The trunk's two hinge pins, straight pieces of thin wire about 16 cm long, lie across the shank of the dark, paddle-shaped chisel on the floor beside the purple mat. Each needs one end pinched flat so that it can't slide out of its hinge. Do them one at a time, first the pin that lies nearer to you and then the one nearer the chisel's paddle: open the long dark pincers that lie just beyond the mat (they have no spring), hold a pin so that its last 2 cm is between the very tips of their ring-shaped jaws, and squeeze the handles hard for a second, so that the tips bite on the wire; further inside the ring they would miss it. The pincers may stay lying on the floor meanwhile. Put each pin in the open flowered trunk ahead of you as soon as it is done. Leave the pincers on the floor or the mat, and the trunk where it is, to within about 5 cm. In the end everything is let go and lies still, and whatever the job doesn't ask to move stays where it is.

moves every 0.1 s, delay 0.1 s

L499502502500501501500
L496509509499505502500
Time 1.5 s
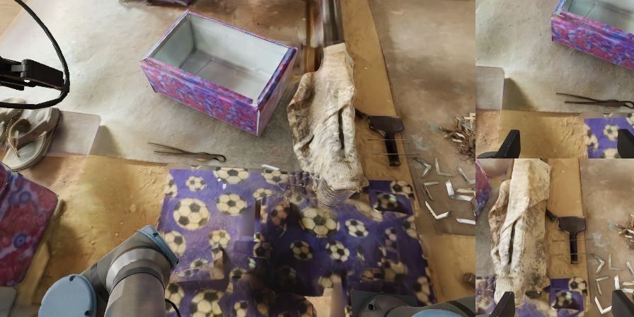C563 R609584314504588548600500491087 L406587336505589546599500490088

L491519519497511504500
L487531529495518506500
L486542537494523509500
L487554543494528510500
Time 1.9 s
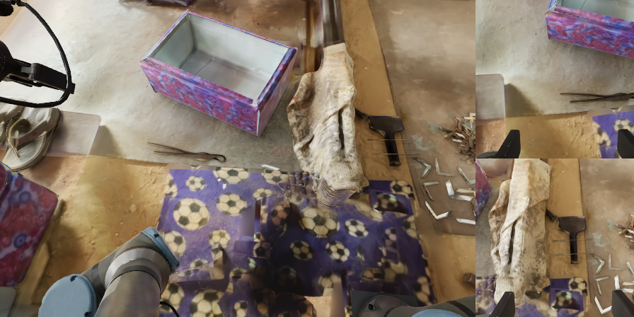C563 R609584314504588548600500491087 L403595343506591541597505475088

L491565547493532511500
L495575548493535511500
L502585547492538512500
L508592542492539511500
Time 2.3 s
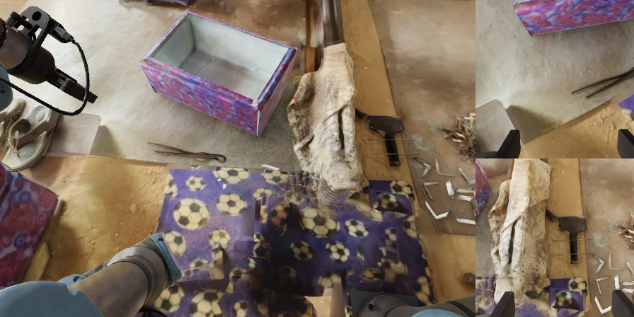C563 R609584314504588548600500491087 L400619360508595531577514438088

L514596536492540511500
L519598529492540510500
L523597521492539509500
L525592513492536508500
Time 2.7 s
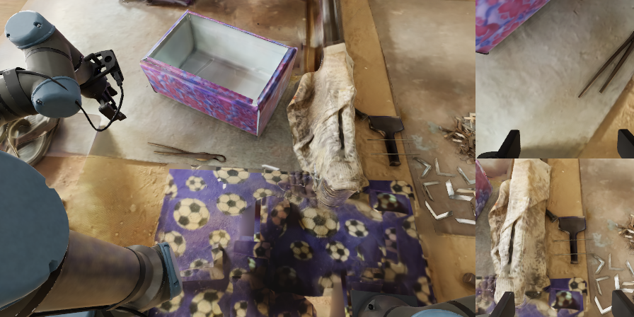C563 R609584314504588548600500491087 L406654373507598517535514407088

L525585506493533507500
L524575501494529506500
L520562497495525505500
L515546496496518504500
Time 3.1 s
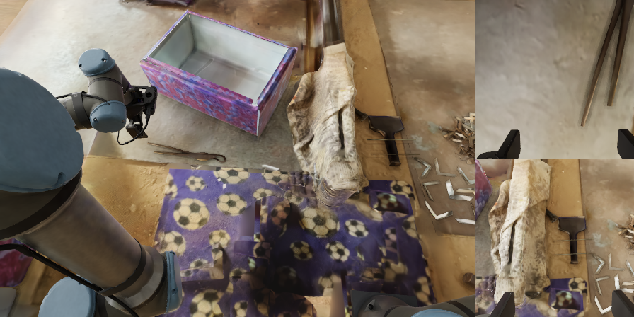C563 R609584314504588548600500491087 L414683375503600507494507400088

L510528496498511502500
L505512498499505501500
L501503499
hold
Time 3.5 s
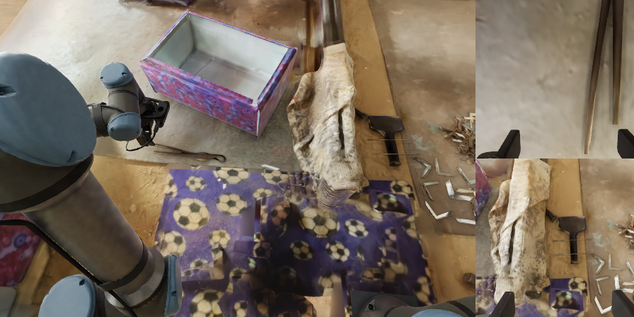C563 R609584314504588548600500491087 L418693374501600504481504402088

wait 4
R500501501
R499503504499498499500
R499508509498495498500
R499512514497492497500
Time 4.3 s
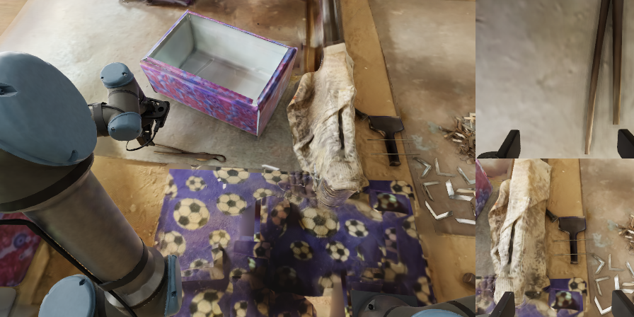C563 R609585315504588547600499492087 L418693374501600504480504402088

R499516518497490496500
R498521521495488495500
R498526524494485494500
R499530527494483494500
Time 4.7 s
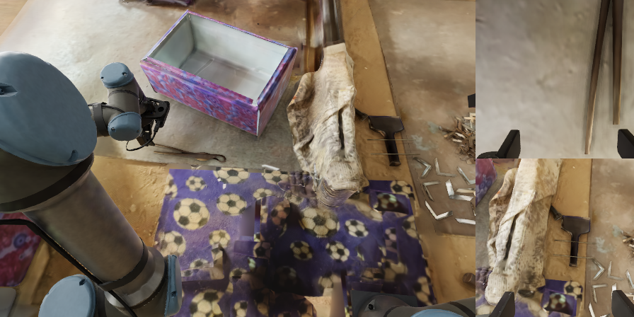C563 R609591321503590543600494506087 L418693374501600504480504402088

R500533529494481495500
R502539529493480495500
R503544530493479495500
R504547530493478495500
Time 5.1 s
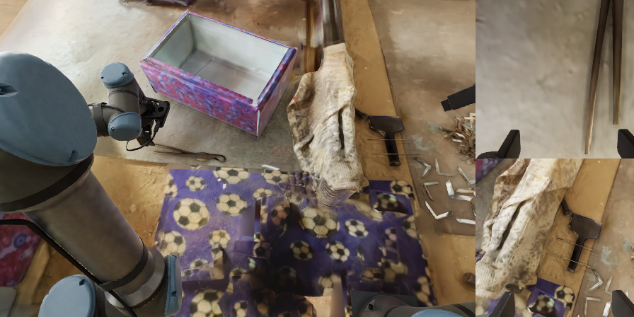C563 R609604332500593536595489530087 L418693374501600504480504402088

R505551529493477496500
R507554526493476497500
R508556524494475498500
R509559521494475499500
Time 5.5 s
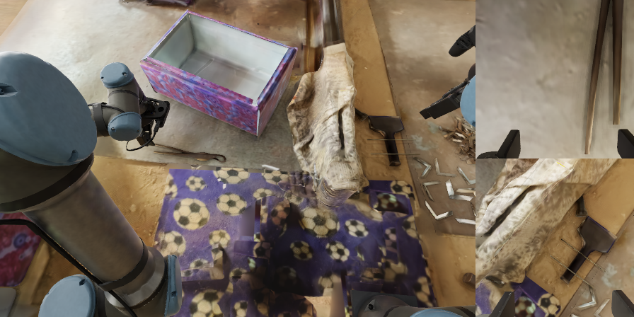C563 R611623342495596527581488557087 L418693374501600504480504402088

R509560519494475499500
R510561516495475500500
R511561513496476501500
R511560509496477502500
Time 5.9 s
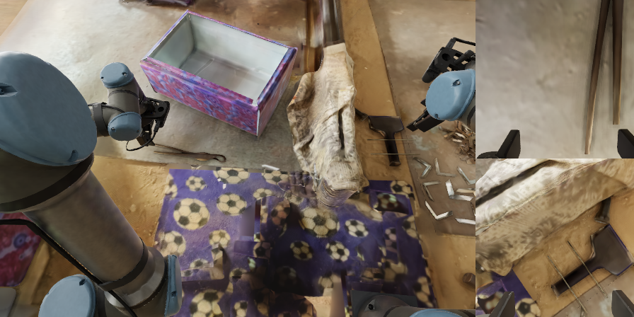C563 R614644349489598517559492581087 L418693374501600504480504402088

R511559506496478502500
R510557503497479503500
R510554501498480503500
R509549498499482504500
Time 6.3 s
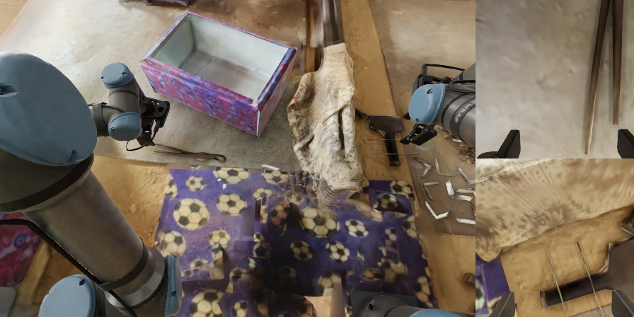C563 R618665351482598509534497594087 L418693374501600504480504402088

R508544497499484503500
R507539496499486504500
R505534496499488503500
R505527496500490503500
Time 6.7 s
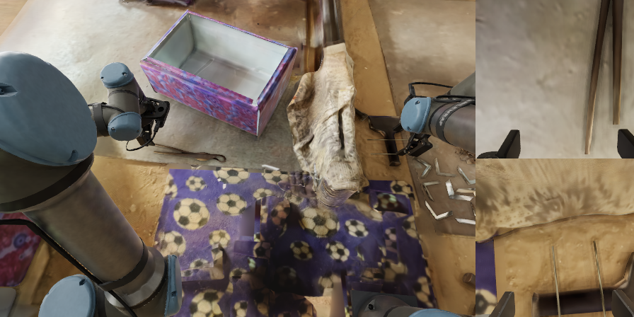C563 R621681350476597504515500599087 L418693374501600504480504402088

R503519498500493502500
R502512498500496501500
R501506499
hold
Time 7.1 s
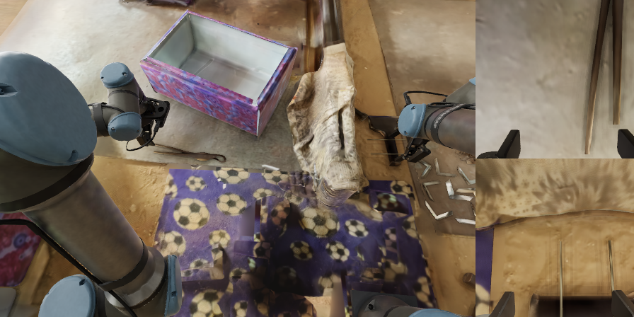C563 R622688349474597501506500600087 L418693374501600504480504402088

hold
hold
hold
R499503500500500500460 L500501500500500500472
R498505500500500500460 L500503500500500500472
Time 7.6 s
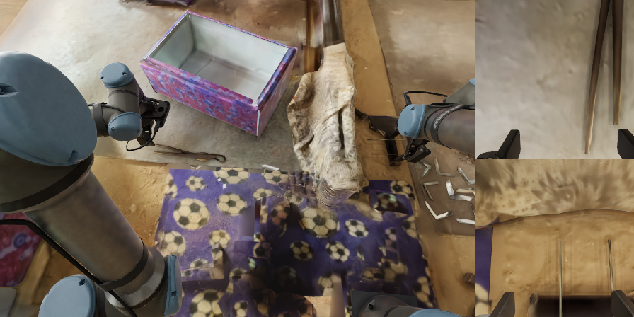C563 R622688349474597502506500600086 L418693374501600504480504402087

R497506500500501500460 L501504500500500500474
R497506500500501500460 L501504499500500500491
R497506500500501500466 L501504498
R497506500500500500477 L501504498
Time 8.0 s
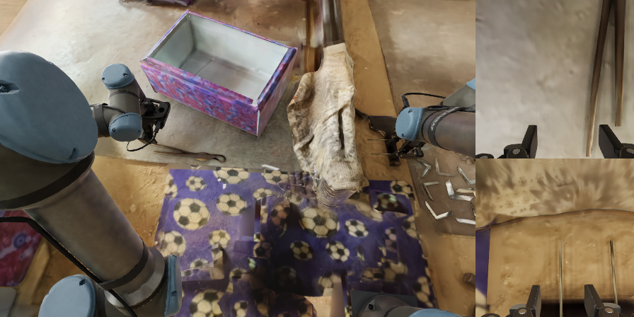C563 R622690349474597502507500600036 L418694374501600504480504402060

R497506500500501500492 L500505499
R497506500 L500506499500501500500
R497505500 L501506498
R498504500 L501505498
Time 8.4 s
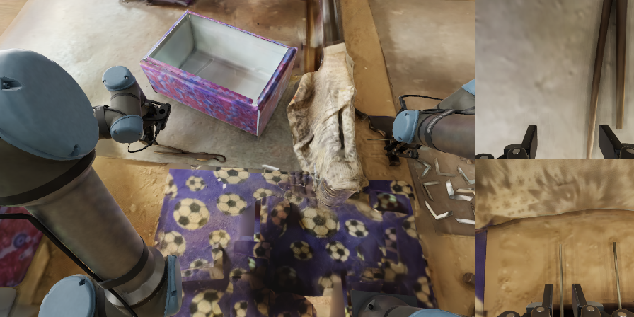C563 R621692349474597502508500600020 L418696374501600504480504402060

R498504500 L501505499
R498504500 L500505499
R498503500 L501504499
R498503500 L501503499
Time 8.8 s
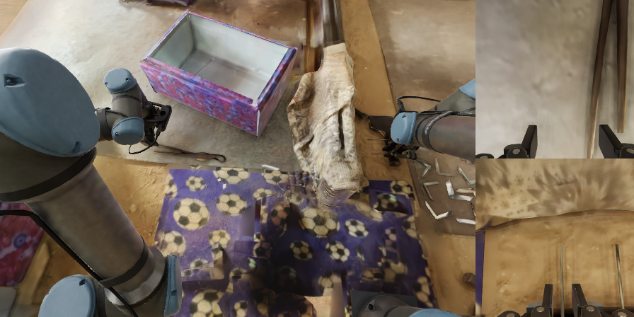C563 R620694349474597502508500600020 L418697374501600504479504402060

R498503500 L500503499
R498503500 L500503499
R499503500 L500503499
R499503500 L500503499
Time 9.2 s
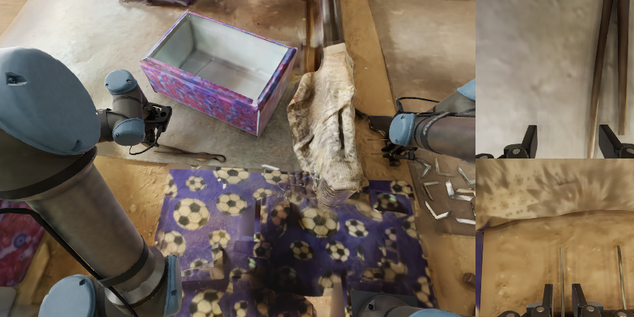C563 R620695349474597502508500600020 L418698373501600504479504402060

R499503500 L500503499
R498502500 L500504499
R498503500 L500504500
R498503500 L500503499
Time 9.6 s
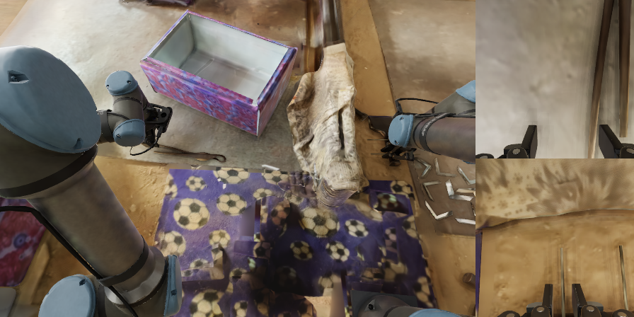C563 R620695349474597502508500600020 L418699373501600504479504402060

R499503500 L500503499
R499502501 L500503500
R499502501 L500503500
hold
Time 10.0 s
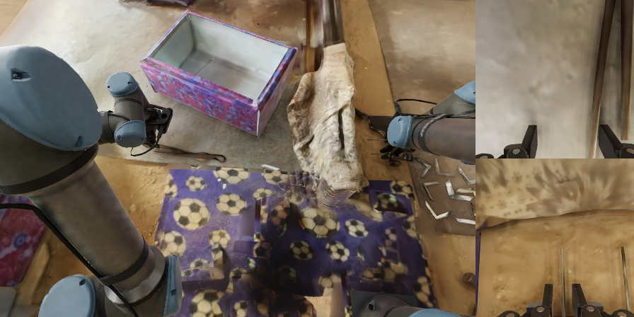C563 R620697348474597502508500600020 L418701373501600504479504402060

hold
hold
hold
R499500500500500500479 L499500496
R498500500500500500479 L499500492
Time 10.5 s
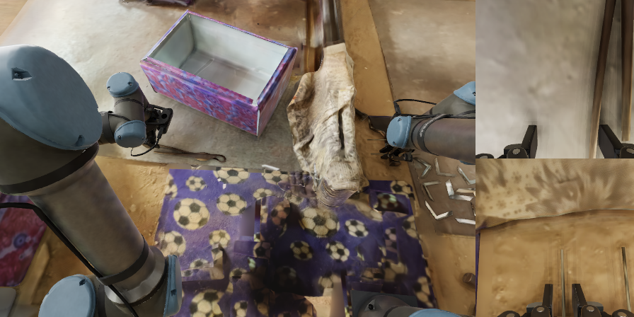C563 R619697349474597502508500600020 L418701373501600504479504402060

R498500500500500500480 L498499490
R498500500 L498498491
L498498491
R498500500 L498499490
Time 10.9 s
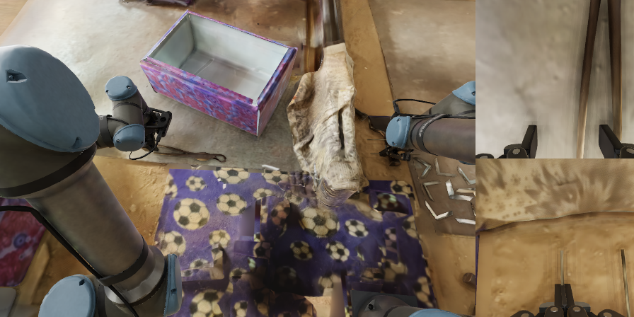C563 R619697349474597502508500600002 L417701370501600504479504402060

L498498491
L498499491
R500494498 L499498494
R500489498 L499499497
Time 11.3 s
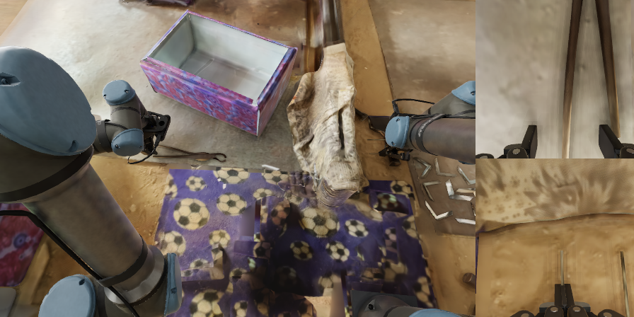C563 R618697349474597502508500600002 L416701366501600504479504402060

R500489498 L500498500
R500489499 L500494501
R500487499 L501490502
R500483499 L503487501
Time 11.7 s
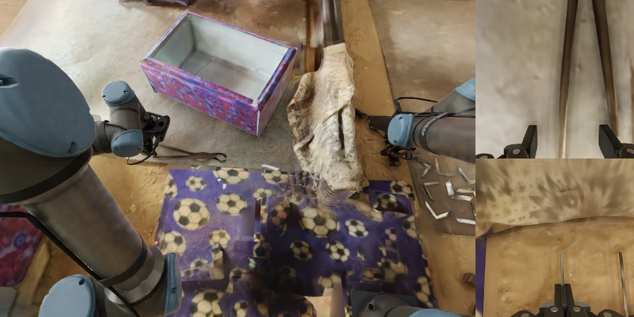C563 R618693348474597502508500600002 L416700366501600504479504402060

R500483499 L505487499
R500483499 L506488497
R500483499 L507489496
R500483499 L508490496
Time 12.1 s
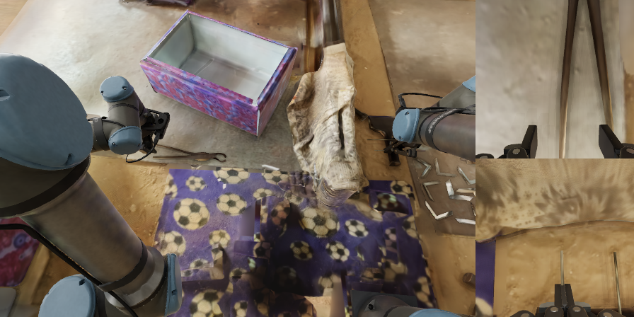C563 R618688347474597502508500600002 L418696366501600504479504402060

R501483499 L508490495
R501488500 L505493497
R501494500 L502496498
hold
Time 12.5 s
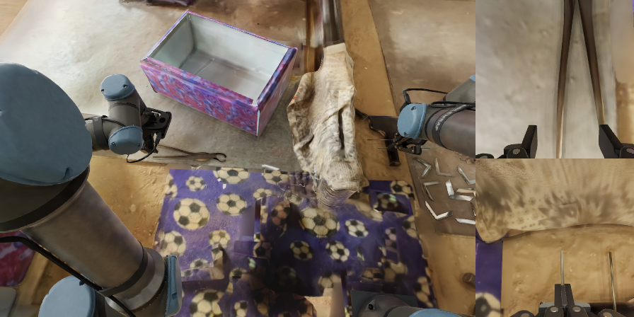C563 R618683347474597502508500600002 L420694364501600504479504402060

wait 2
R499494498
R494481492500501499497
R488464481499501497497
R483448470498501495497
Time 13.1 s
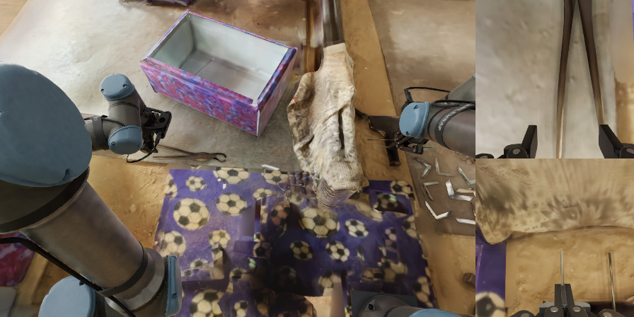C563 R618681346474597502508500600002 L420693364501600504479504402060

R482438459498501494497
R481434448498501493497
R483436439499501493497
R485442434499501493497
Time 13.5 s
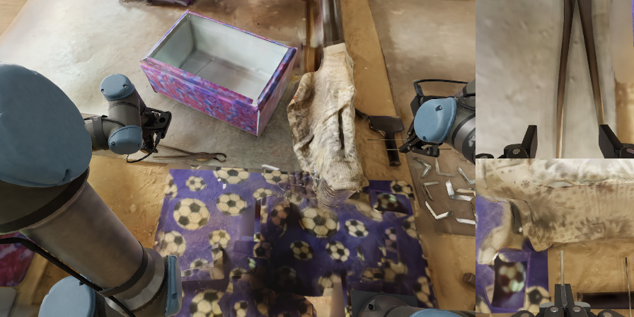C563 R610657330482598500510502599002 L420693364501600504479504402060

R490450433499502493497
R494460436499502493497
R498471443500501494497
R500481455500501496497
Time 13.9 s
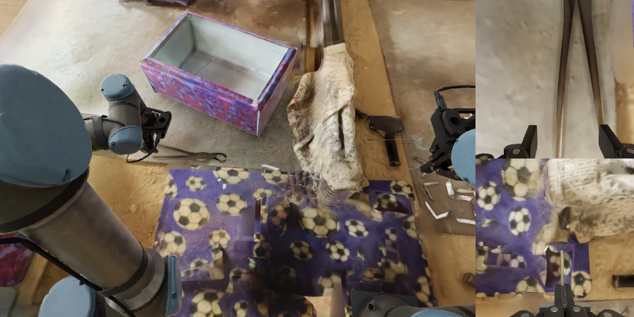C563 R607639306491600499512502599002 L420693364501600504479504402060

R501489472
R501496488
R500500497
hold
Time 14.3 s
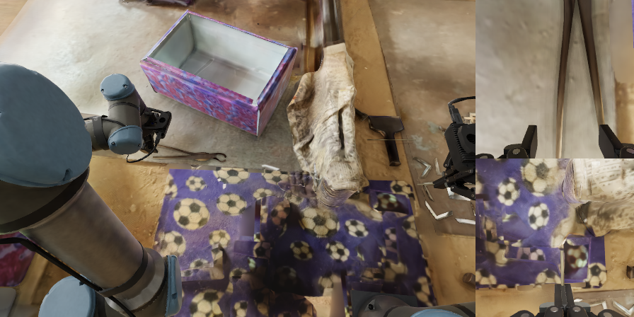C563 R607635297493600499513502599002 L420693364501600504479504402060

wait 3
R498501504
R489502516500500499497
R475505535499500498497
R457508553498501497497
R440516566498501497497
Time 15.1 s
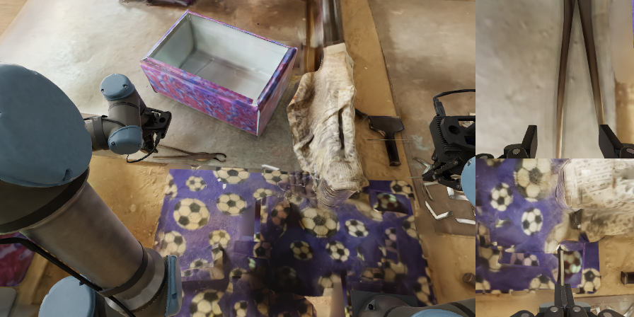C563 R601636305495600498513502599002 L420693364501600504479504402060

R422524572498501496497
R404535572498501495497
R387545566499502495497
R376556554500502495497
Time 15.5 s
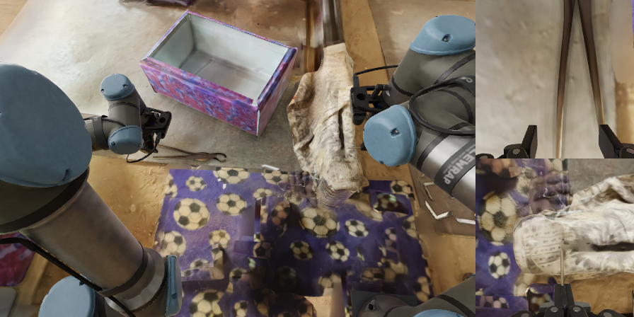C563 R572646330500600496515504599002 L420693364501600504479504402060

R369565539500501495497
R369571522500501494497
R376573507501501494497
R390570495502501495497
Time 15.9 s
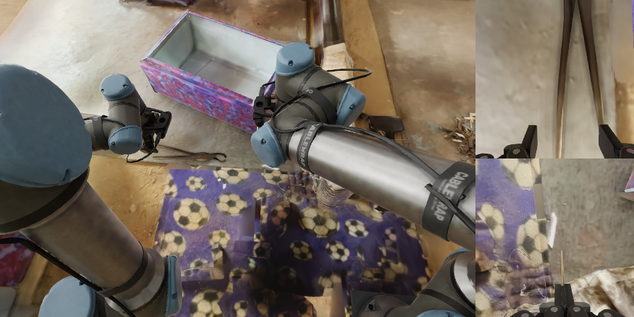C563 R525670344507600496517503599002 L420693364501600504479504402060

R409562487502501496497
R433549485
R459531489
R482514496
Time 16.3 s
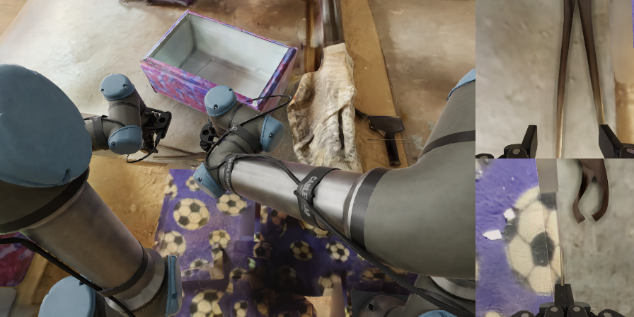C563 R494691340512599497518500598002 L420693364501600504479504402060

R495504499
hold
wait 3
R499501504 L503501499
R499501507 L506502497
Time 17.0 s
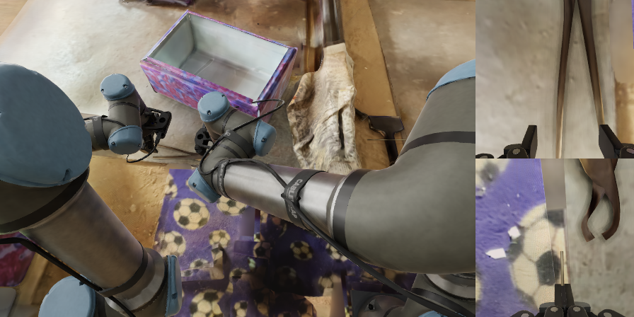C563 R491693339512599497518500598002 L420693364501600504479504402060

R498500510 L509503495
R499500510 L509504495
R499500511 L509503496500499500500
R499500511 L509503496
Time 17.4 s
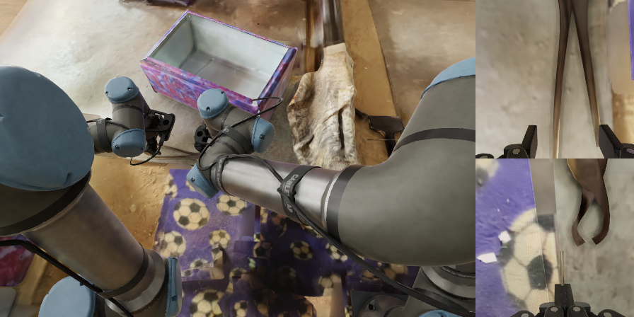C563 R491693342512599497518500598002 L423694363501600504479504402060

R499500510501499499497 L509504495500498500500
R499500510 L508504495
R500500507 L505503497
R499500507 L505503497
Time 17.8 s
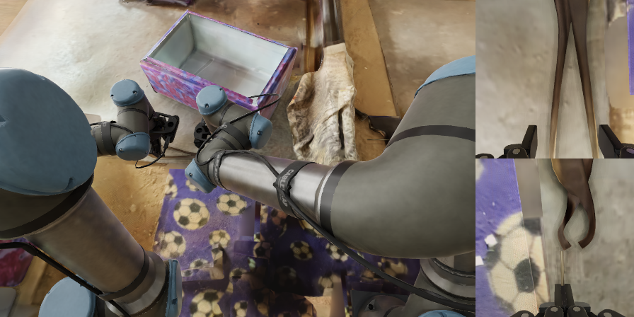C563 R490693346512599498517499598002 L426695361501600504481504402060

R500500506 L505503497
R499500507 L506503496
R499501505 L504504497500499500500
R498502504 L504505498
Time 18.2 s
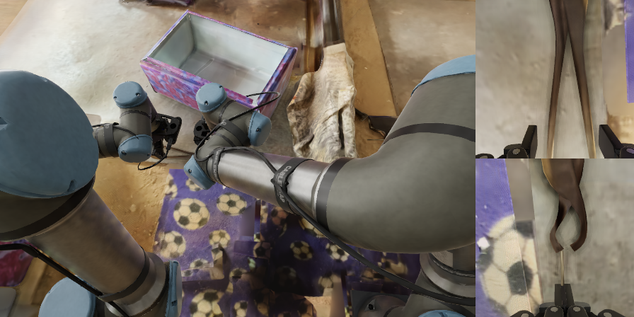C563 R490694348512599498517500598002 L428696360501600504481504402060

R497503503 L503506499
R497503503 L503505499
R497503503 L502505498
R498503503 L502504498499499500500
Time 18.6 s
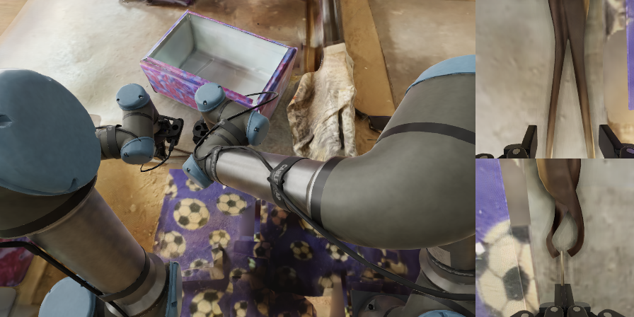C563 R489695349512599498517500598002 L429697360501600505482505402060

R498501503 L501504499
R498501502 L500503500
R498501502 L500504500
R499502501 L500504500
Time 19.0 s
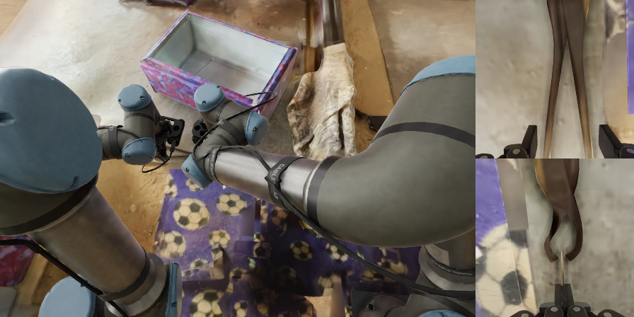C563 R489696349512599498517500598002 L429698359501600504483504402060

R498502501 L500504500
R498502501 L500504500
R498502501 L500504500
R498502501 L500504500
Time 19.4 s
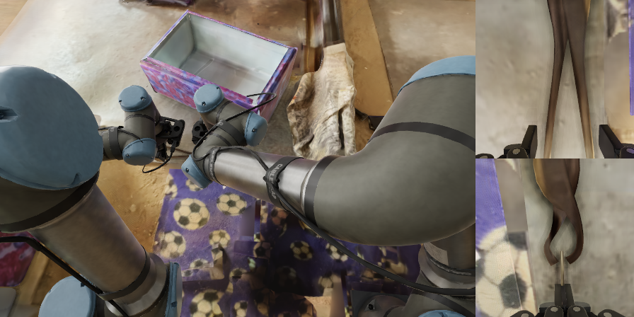C563 R488696349513599498517500598002 L429699359501600504483504402060

R497502501 L500504500
R497502501 L500504499
R497502501 L500505499
R498502501 L499504499
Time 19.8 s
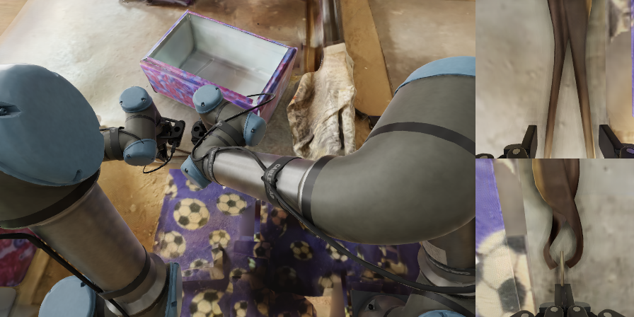C563 R488697350513599498517500598002 L429700359501600504483504402060

R498502500 L499504500
L499502500
L500502500
hold
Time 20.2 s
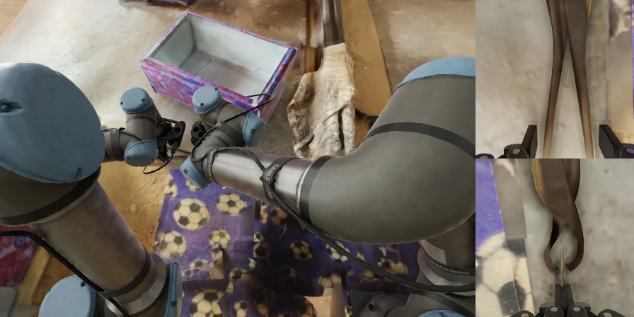C563 R487698350512599498517499598002 L429701359501600504483504402060

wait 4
L500499500501500500460
L500498500501500500460
L500498499500500500460
L500498500500500500460
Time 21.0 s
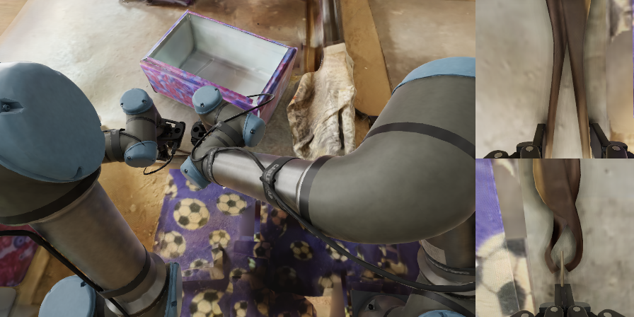C563 R487698350512599498517499598002 L429701359500600504483504402043

L500499500500500500460
L500499501500500500460
L500499500500500500460
L500499500500500500460
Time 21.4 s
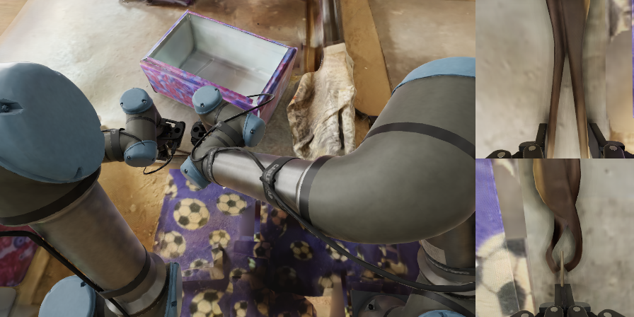C563 R487698350512599498517499598002 L429701359500600504483504402040

hold
hold
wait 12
L500499500500500500522
L500499500500500500522
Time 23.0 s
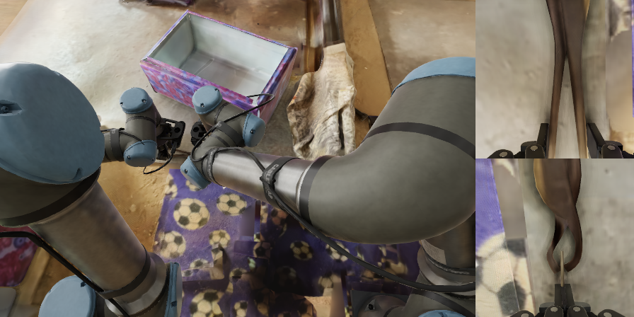C563 R487698350512599498517499598002 L429700359500600504483504402038

L500498500500500500522
L500498501500500500514
R503495500 L499493501
R506491499 L499488503
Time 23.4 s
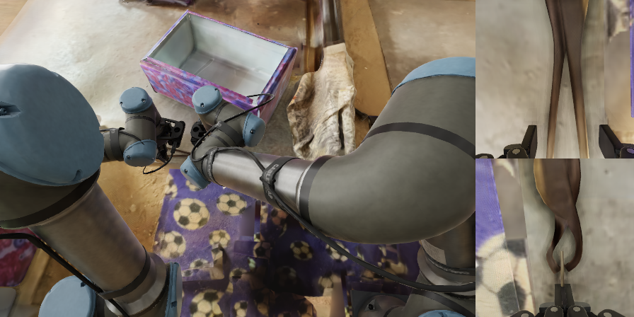C563 R487698350512599498517499598002 L429700359500600504483504402060

R509486499 L497486505
R510486499 L495487508
R510486499 L494488509
R510487499 L494488509
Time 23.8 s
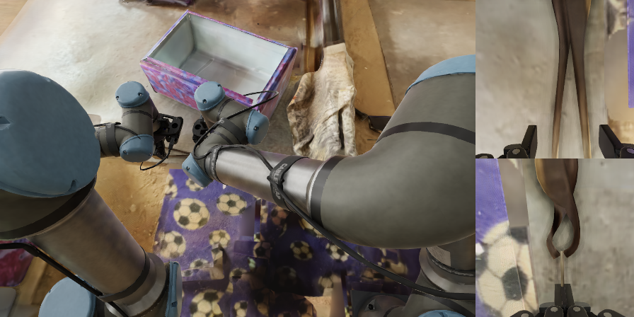C563 R490694349512599498517500598002 L428695360500600504483504402060

R507491500 L496492506
R504495500 L497496503
hold
hold
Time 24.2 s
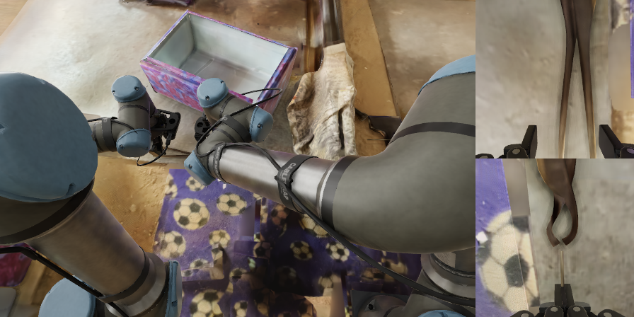C563 R491691349512599498517500598002 L427693362500600504483504402060

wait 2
R498493503
R491474511500502502497
R482446522501505504497
R477416530502508506497
R478393533503510507497
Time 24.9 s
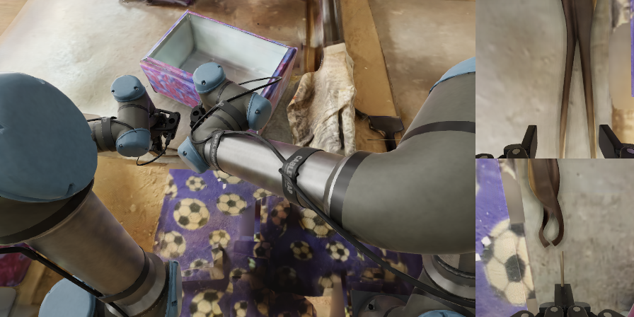C563 R488679354510600498521500598002 L427693362500600504483504402060

R483375530503512508497
R492365524503512508497
R503363515503512508497
R512370506502511507497
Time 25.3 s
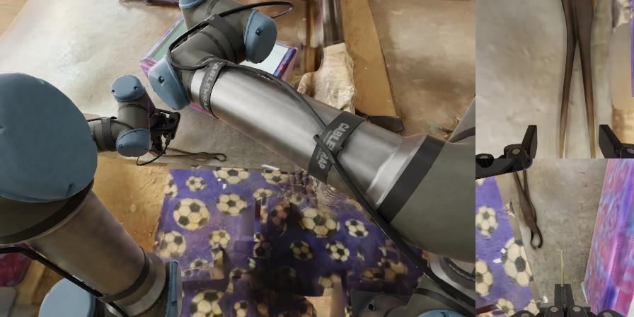C563 R483634364501600501535499594002 L427693362500600504483504402060

R517387498502510507497
R517412495501507505497
R513445495501505503497
R506475498
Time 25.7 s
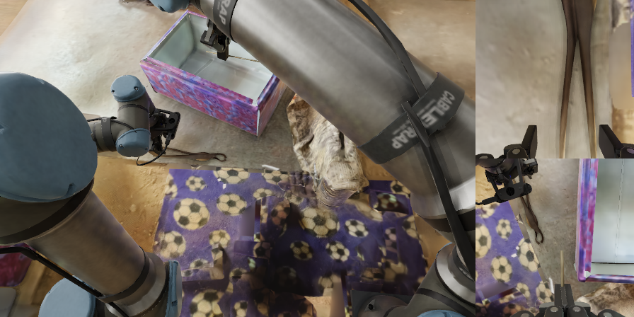C563 R489596364493600504545500589002 L427693362500600504483504402060

R501494499
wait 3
R497505506
R491522524
R483549549
